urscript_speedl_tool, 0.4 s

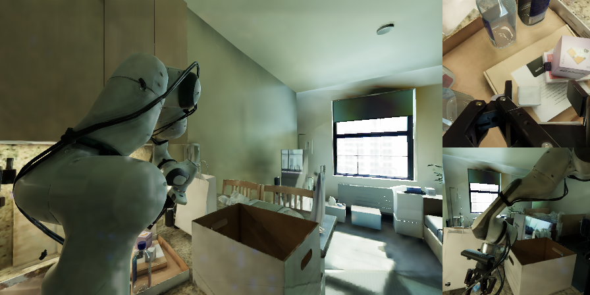R -329 348 842, -58 82 0, 1 0 100, 63. Camera 541, 0 -1 100, 100 1 0

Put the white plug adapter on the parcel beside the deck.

halt
